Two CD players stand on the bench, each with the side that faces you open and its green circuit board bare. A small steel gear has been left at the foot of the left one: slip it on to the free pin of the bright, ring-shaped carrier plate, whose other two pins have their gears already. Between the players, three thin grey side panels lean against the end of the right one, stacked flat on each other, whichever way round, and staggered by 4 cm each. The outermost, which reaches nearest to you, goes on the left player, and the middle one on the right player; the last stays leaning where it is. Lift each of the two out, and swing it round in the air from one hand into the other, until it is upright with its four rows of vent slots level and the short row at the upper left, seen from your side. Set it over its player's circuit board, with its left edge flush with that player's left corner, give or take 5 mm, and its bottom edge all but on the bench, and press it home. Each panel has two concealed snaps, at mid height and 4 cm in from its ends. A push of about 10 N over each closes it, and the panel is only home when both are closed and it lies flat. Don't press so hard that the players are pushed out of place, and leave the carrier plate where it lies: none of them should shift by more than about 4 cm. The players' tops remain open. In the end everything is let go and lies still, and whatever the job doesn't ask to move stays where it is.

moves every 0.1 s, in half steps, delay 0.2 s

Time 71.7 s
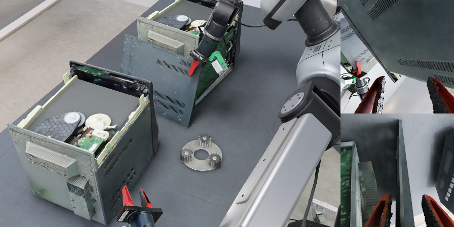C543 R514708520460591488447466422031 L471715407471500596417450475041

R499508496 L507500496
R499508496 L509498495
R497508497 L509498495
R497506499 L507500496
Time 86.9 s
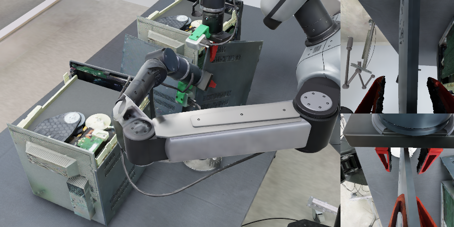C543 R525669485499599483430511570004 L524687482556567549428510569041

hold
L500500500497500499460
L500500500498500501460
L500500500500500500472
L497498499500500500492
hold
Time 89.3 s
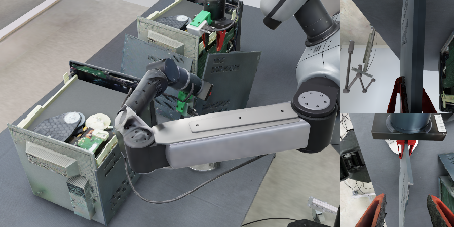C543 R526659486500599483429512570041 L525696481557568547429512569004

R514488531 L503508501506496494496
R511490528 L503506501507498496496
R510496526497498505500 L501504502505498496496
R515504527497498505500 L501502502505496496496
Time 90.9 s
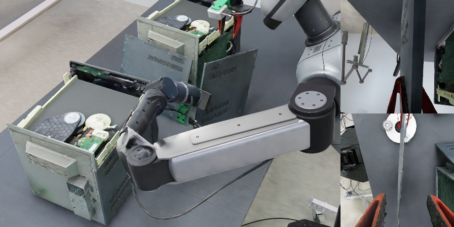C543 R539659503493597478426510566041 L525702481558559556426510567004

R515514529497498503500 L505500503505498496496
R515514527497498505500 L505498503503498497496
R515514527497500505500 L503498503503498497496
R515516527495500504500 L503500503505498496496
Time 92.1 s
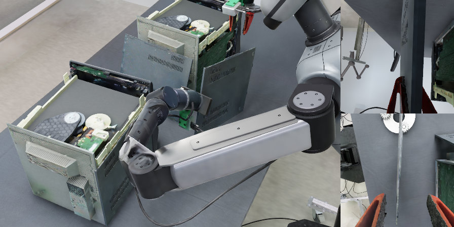C543 R549665516488596474424508565041 L525705482558554561424508565004

R517518528497500505500 L501500504504498499496
R517518528 L502500506506498498496
R519518527497500505500 L504500505506498498496
R519518527 L501500504505496496496
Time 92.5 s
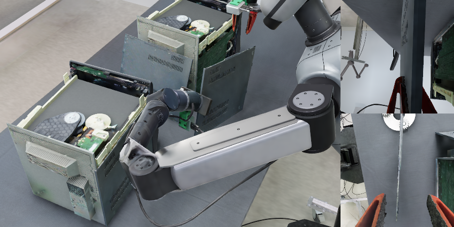C543 R552667520486595472423508564041 L525705483557553562424507564004

R519520527497500505500 L501500504505496496496
R516518524
R516518524497500503500 L501498504
R516520524 L502498506506498498496
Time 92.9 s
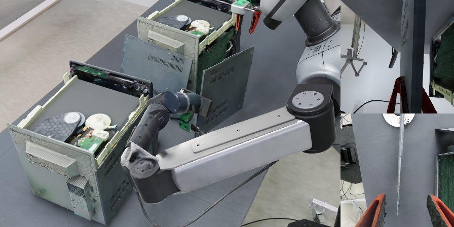C543 R555669524484594471423507563041 L525707483557551564423507563004

R519522526497502505500 L502498506506498498496
R519524526 L502498506506496498496
R519524526497500505500 L502500506
R519522526 L502500506
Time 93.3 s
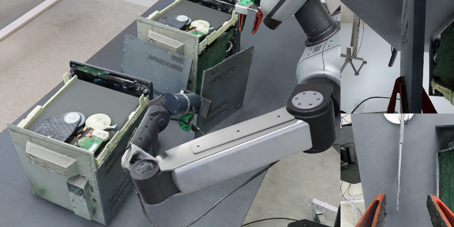C543 R558672528483594469422506563041 L525707483557550566423505563004

R518520524497502503500 L501498504503498497496
R514524519 L502494506
R513528515499502503500 L504492507
R512530511 L505492509
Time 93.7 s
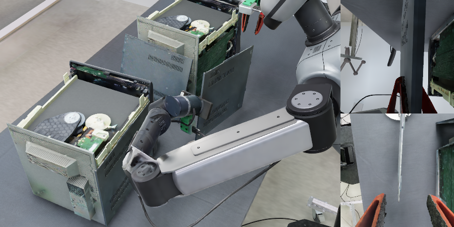C543 R561675532481593468422505562041 L526708484556549566422505562004

R510528512499500503500 L505492509
R507520508 L502492508
R503520503 L505484509
R499520498 L507478510
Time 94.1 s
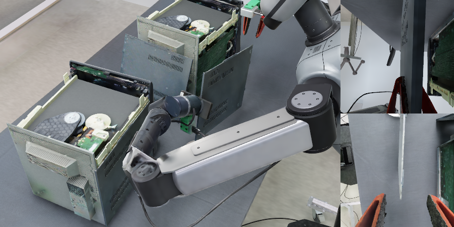C543 R563679534480592467422505562041 L525708484556549567422505562004

R499522496 L506474513
R499520496 L508474512
R499518496 L510476512
R499518496 L509478510
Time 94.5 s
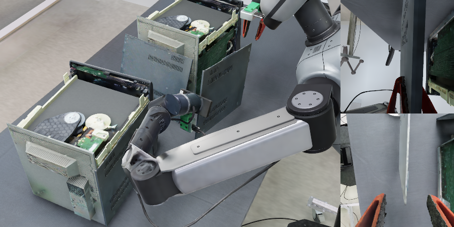C543 R563681534479592467422505563041 L525707485555549567421506561004

R499516496 L509478510
R499516496 L509478510
R499514496 L509480510
R499514496 L509480508
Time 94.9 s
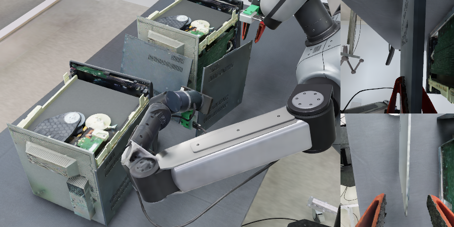C543 R562683533479592467423505563041 L526705485555549567421506561004

R499512496 L507482508
R499510496 L507482508
R499510496 L507484508
R499510496 L508484506
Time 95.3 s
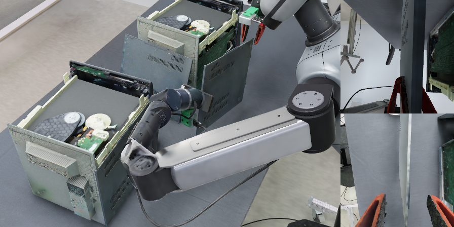C543 R562685533479592467423505563041 L526703486555549567421506561004

R499510496 L509482508
R499510496 L509482508
R499512496 L507482508
R499512496 L508484506
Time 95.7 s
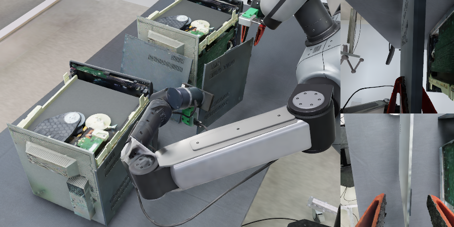C543 R562685532479592467423505563041 L526702486556549567421506561004

R499510496 L508484506
R499510496 L507484508
R499510496 L507482508
R499510496 L507482508
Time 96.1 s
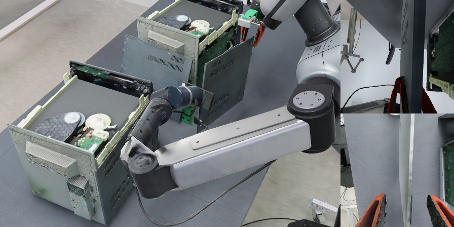C543 R562686532479592467423505563041 L526702487556549567421506561004

R499510496 L506484506
R499508498 L508486506
R501506497 L508488506
R501506497 L506488506
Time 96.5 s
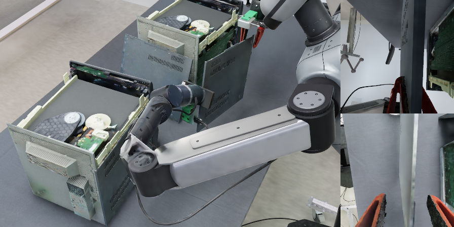C543 R561687532479592467423505563041 L526701487555549567421506561004

R499506498 L506488506
R500504500 L505490503
L504494501
hold
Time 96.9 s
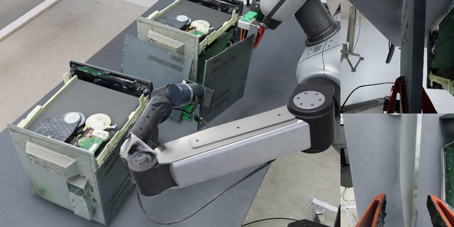C543 R561688532479592467422505563041 L527700488556548568421505561004

hold
hold
hold
R500500500500500500460
R500500500500500500460
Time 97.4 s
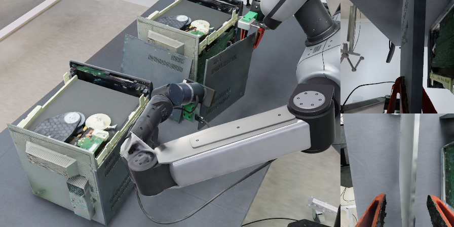C543 R561688532479592467422505563041 L527699488556548568421505562004

R500500500500500500473
R500500500500500500492
hold
hold
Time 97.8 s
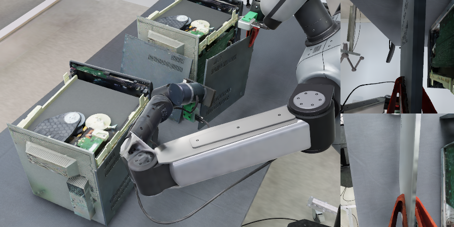C543 R562688532479592467422505563004 L527699488556548568421505561004

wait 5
R501502504 L497498497502498499528
R504504505 L494496494502498499528
R509506510 L488496483499500503521
R511508515 L478496478
R515510520 L475494474
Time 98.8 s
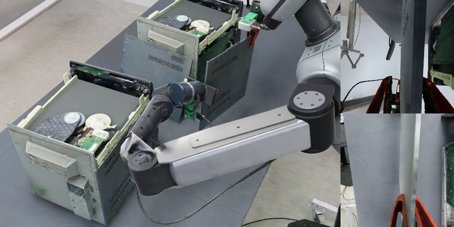C543 R562689532480592467422505562004 L528697488556546569421506561029

R515510520 L474496472
R515510520 L474496471
R512508519 L475496474
R514508523 L479502481501502510500
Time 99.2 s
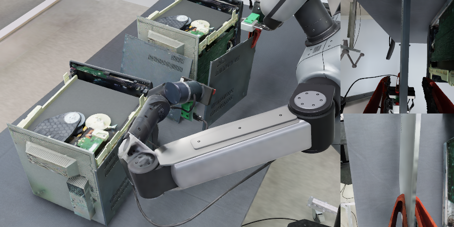C543 R565691535480592467421505561004 L525694484556546569421505561031

R514508525501504502497 L484506484504504518500
R513508529503506503497 L491512492507508527500
R512506532503506503497 L495516497507510536500
R512504530503506503497 L502522506510512539500
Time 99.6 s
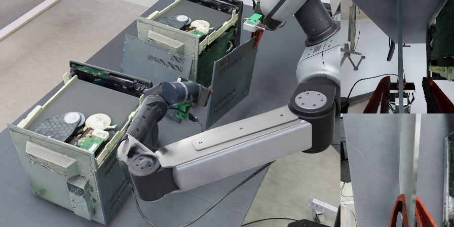C543 R567693538479593468421504561004 L522693482554548569422498563031

R509502529505506503497 L505522509510512539500
R507500529506506505497 L511526513510514537500
R508500527506506505497 L511526515510514537500
R508498527504506505497 L511528515510512537500
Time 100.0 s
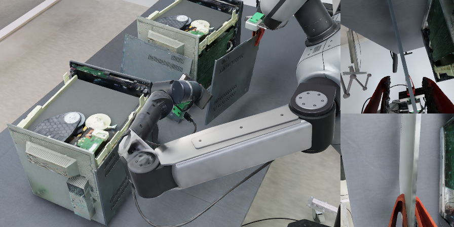C543 R569694543477593472422500563004 L522696483546555570430473567031

R508498525503506503497 L511528515510512537500
R505498523503506503497 L514528517509512535500
R505498523506506505497 L514528517508512533500
R505498523506506505497 L514528517508512533500
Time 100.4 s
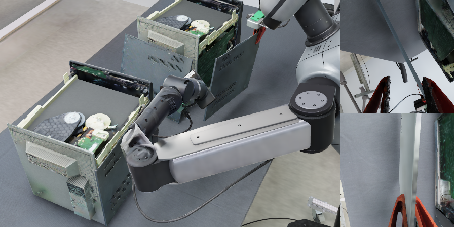C543 R571695548475594476423496564004 L524699487536560571446451569031

R505498523505504503497 L512528517508510533500
R504498520503504503497 L514528519510508532500
R504498520504504505497 L514528519510508532500
R505498522504504505497 L514528519510508530500
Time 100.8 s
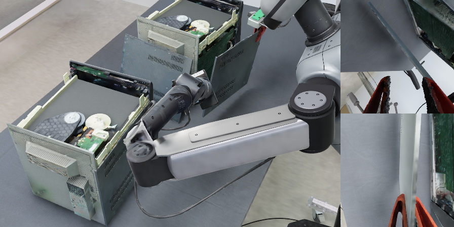C543 R572695551473594480425493565004 L526703491527562573464436568031

R504498520504504505497 L512526519508508531500
R504498518503504503497 L512526519507508529500
R504498518503502503497 L513524521510508530500
R505498517503502503497 L510526520510508530500
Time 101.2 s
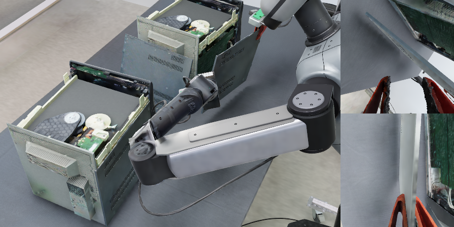C543 R572695555471594483426489566004 L529707495519562576483426564031

R504498520506504505497 L512526519509508529500
R504498520505502503497 L513524521509506529500
R505498517503502503497 L511524522509506529500
R505498515503502503497 L513524521509506529500
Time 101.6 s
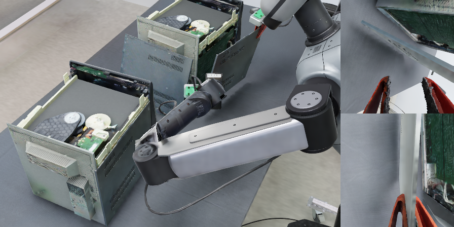C543 R573695558469594486426485565004 L531710499511559580503419559031

R505498517 L511524522509504529500
R503500516503500503497 L511524522508504527500
R503500516 L511524522508504527500
R503500516503502503497 L507526521508502527500
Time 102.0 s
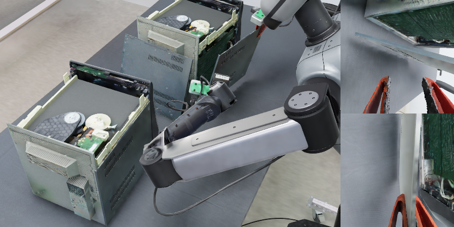C543 R574696560468594489425483564004 L534713503504554584523418552031

R503498516504502505497 L507526521507502527500
R503500516 L507526523507502527500
R502500514501500504497 L507524523508502527500
R502500514503500503497 L509526522508502527500
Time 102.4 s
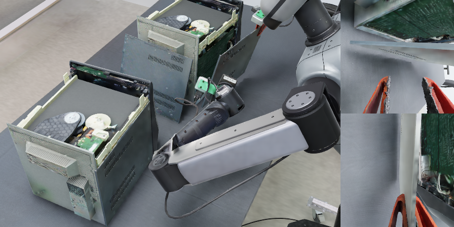C543 R575696563467594491425480563004 L536715508498548588541420545031

R500500515 L507526521507502529500
R500500515501500504497 L507524523507502529500
R499500515501498504497 L507524523507502527500
R499502515 L507524523507502527500
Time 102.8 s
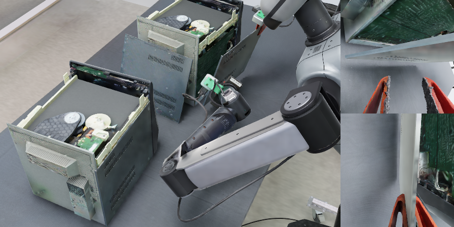C543 R575697565466594493424478561004 L538718513493541591558428537031

R499502515503500503497 L507524523507502527500
R499500511 L502520512503498516500
R499502509 L501518510502498514500
R497502509501500502497 L499516515505500522500
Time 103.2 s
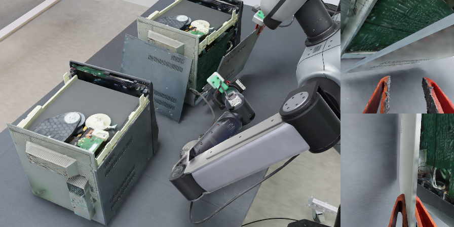C543 R575697567466594494423476559004 L540720517489534593571437531031

R497502509 L500520515504500518500
R495502510 L502520512503500516500
R494502508501498502497 L500518513504500520500
R492502509 L500518513504498520500
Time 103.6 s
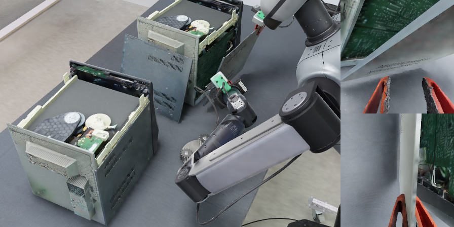C543 R575698568466594495423475558004 L541722520488529595579445527031

R494500506 L498516507500498513500
R494500506 L498514507499498511500
R492502507 L497514509502498512500
R492502507 L497516509502498514500
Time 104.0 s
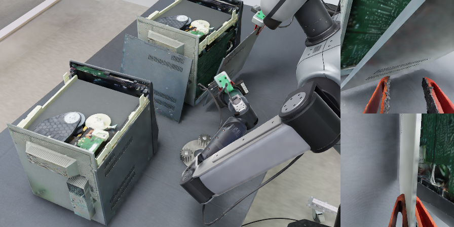C543 R575699570466594495422475558004 L542723523486524596585453524031

R491502505499498503497 L498518507502498512500
R490502503 L497516505502498512500
R489502504 L497514505499498511500
R489500504 L497514505499498511500
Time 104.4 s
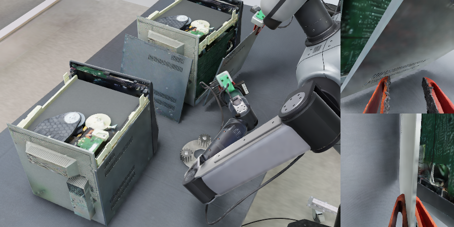C543 R575700571466594495422475557004 L543724525486520597588459522031

R489500504 L495512506501498510500
R489500504 L495514504501498508500
R490500503 L494514502499498509500
R490500503 L496514501499498509500
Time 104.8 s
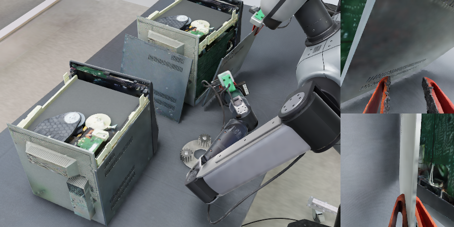C543 R574701571466594494422475557004 L543724527486518597591463520031

R490500503 L496512501500496506500
R490498503 L496514501500496506500
R490498503 L496514501500498506500
R490498501 L496512501500498506500
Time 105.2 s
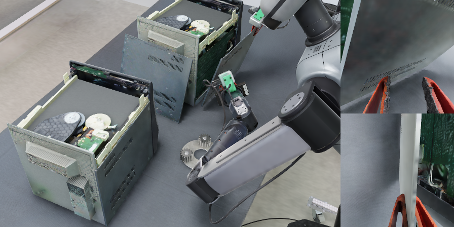C543 R573701572466594494422475557004 L543724528485516598592467519031

R490498501 L494512502498496507500
R490500501 L496512501498496507500
R490500503 L496512501500498506500
R490500503 L496514499500498506500
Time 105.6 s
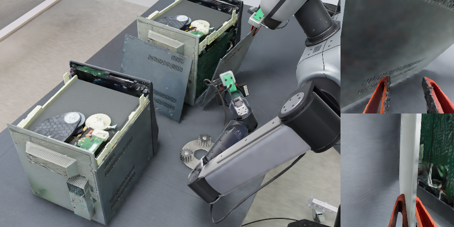C543 R573702572466594494422475557004 L544725528486515598593470518031

R490498503 L494514500498496507500
R490498503 L494514500498496507500
R490498501 L496512499
R492498501 L495512497
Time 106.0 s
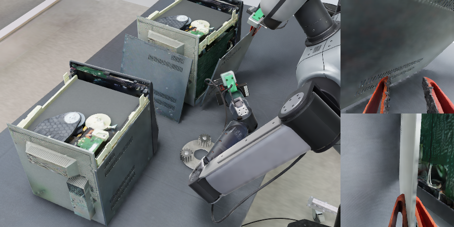C543 R572702573466594494422475557004 L544725529486514598594472518031

R494496500 L495512497
R494496500 L495510497
R494496500 L493510498
R494496500 L495508497
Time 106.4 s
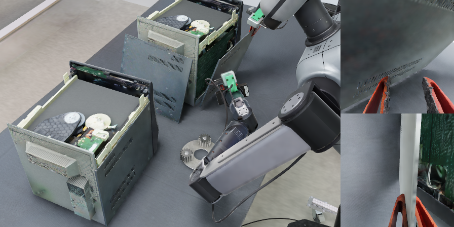C543 R572702573466594494422475557004 L544725529485514598595473518031

R496496501 L495506497
R498498501 L497504499
hold
hold
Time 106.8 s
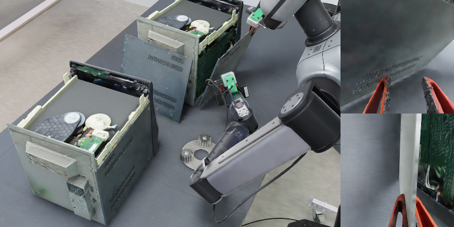C543 R571702573465594494422474557004 L543726529485514598595474519031

hold
hold
R495500504 L493500504501502508468
R492502507 L486500509500502515468
R490504507 L485498511501502516482
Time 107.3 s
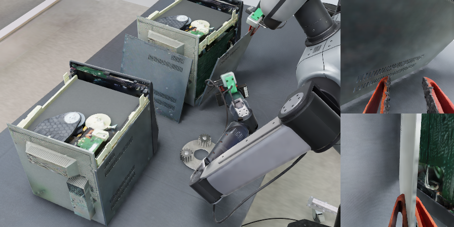C543 R571702573465593494422474557004 L543727529484514598595475519025

R493504504 L488496510502502512500
R495506504 L490494509502502512500
R495508504 L491494511502502514500
R493508504 L491494511502502514500
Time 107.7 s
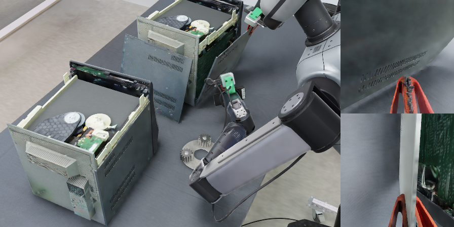C543 R570702574464593494422474557004 L541728530484513598597484519000

R495508504 L491494511502502512500
R495508504 L493494511501502510500
R496506501 L494494508502502506500
R496506501499498498497 L496494508502502506500
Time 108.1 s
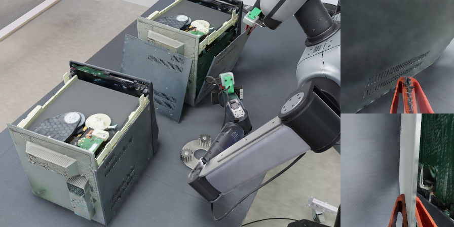C543 R568703576464593494422474557004 L539728532483511598598492518000

R498506501 L496494508502502508500
R498506501 L494492508501502508500
R498506501 L496494508501502508500
R498506501 L496492508502502506500
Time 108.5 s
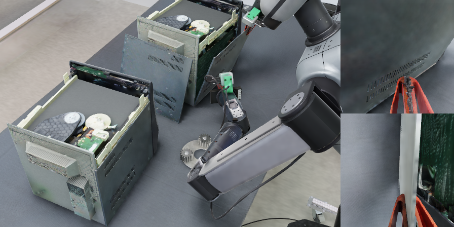C543 R568703576465593494422474557004 L538728532483510598598497517000

R498506501 L498496507501502504500
R498506501 L496494508502502506500
R496506501 L496494508502502506500
R496504501 L497492505
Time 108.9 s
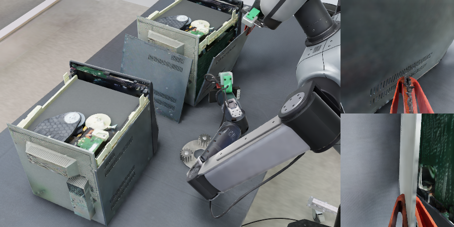C543 R568704576465594494422475557004 L537728533483510598599500517000

R496504499 L497492505501502504500
R498504501 L497494505502502506500
R496506501 L496494508502502506500
R496506501 L495496506500502506500
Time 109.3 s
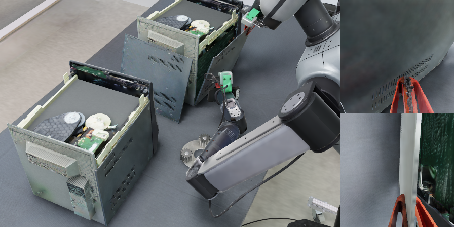C543 R567704576465594494422475557004 L536728534484509598599503516000

R496506501 L496494508500502506500
R496506501 L498494507502502506500
R496504501 L500494506
R498504501 L501494504
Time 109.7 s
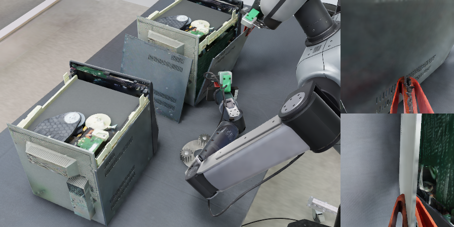C543 R567705576466594494422475557004 L535728534484508598599507516000

L501494504
L501494504
L501494502
hold
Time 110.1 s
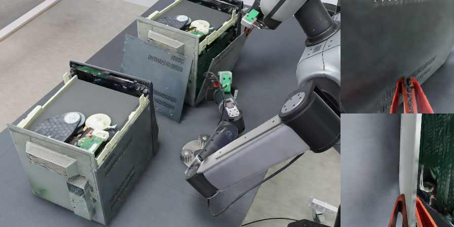C543 R567705576466594494422475557004 L535728534484508598598508515000

hold
hold
R498498501502500499514
R498496501502500499513
R506486500499500498509
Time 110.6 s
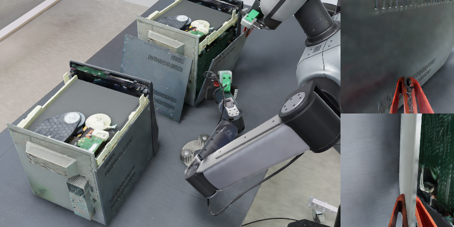C543 R567705577465594494422475557005 L535727535484508598599508515000

R517478501
R520472504
R522472503
R520478504
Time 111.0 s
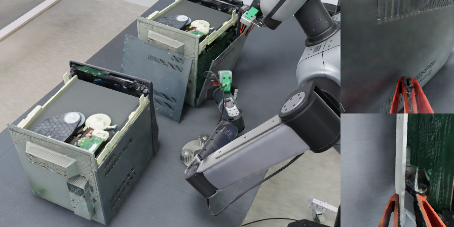C543 R566703576464593493421473556016 L535727535484508598599508515000

R522478503
R523476501
R523472501
R524470503
